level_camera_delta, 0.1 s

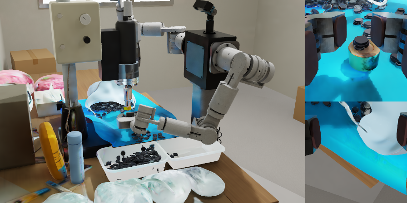R -152 540 2179, 0 100 -3, -88 1 47, 101. L -154 767 1852, -22 23 95, 98 4 22, 41. Camera 831, 0 34 94, 100 0 0

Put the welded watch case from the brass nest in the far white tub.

R500500500500500500500 L501503503500500500509
